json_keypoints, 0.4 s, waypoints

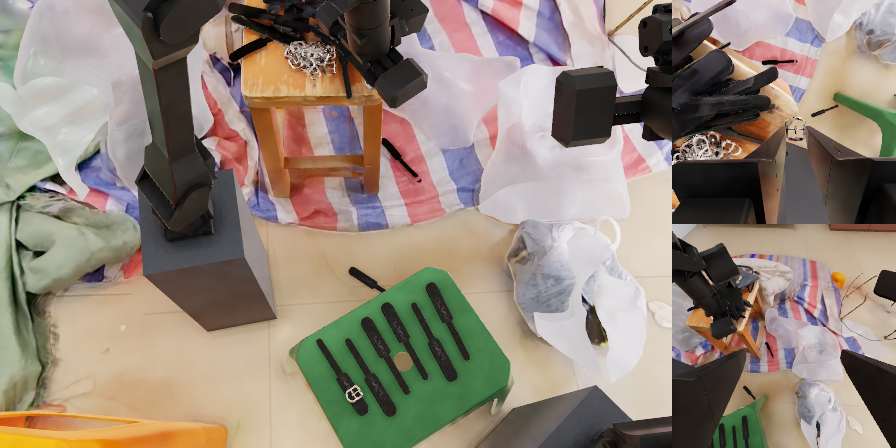R 277 -91 282, 59 48 -65, 63 -78 0, 86. L 314 197 39, 8 -6 -100, -41 -91 2, 16. Camera -145 -42 742, 31 21 -93, 53 -85 -2
{"right": {"points": [206.0, -148.4, 360.0, 243.5, -49.5, 282.3, 310.4, -131.8, 282.2]}, "left": {"points": [304.4, 203.7, 158.0, 306.6, 180.4, 38.9, 321.3, 213.5, 38.2]}}

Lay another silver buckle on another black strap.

{"right": {"points": [206.1, -148.4, 360.1, 243.4, -49.5, 282.3, 310.4, -131.8, 282.2]}, "left": {"points": [224.0, 58.6, 123.6, 221.9, 37.1, 4.4, 235.7, 67.1, 3.3]}}
